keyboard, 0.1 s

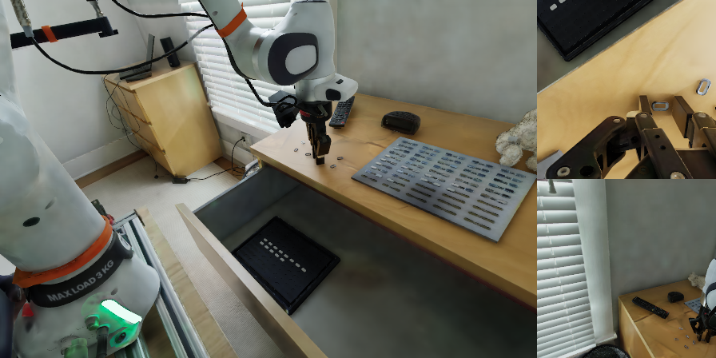R 70 394 583, 1 100 -1, -14 1 99, 27. Camera 407, -10 60 79, 99 16 0

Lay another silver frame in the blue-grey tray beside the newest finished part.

> x20
